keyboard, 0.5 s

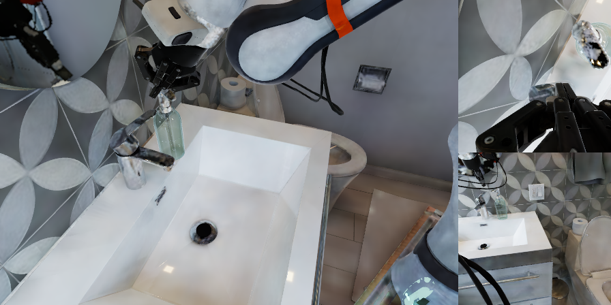R -148 288 516, -55 80 23, 83 53 15, 0. Camera 644, 0 66 75, 100 0 0

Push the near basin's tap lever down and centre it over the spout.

> a10 f42 s8 k1 x1
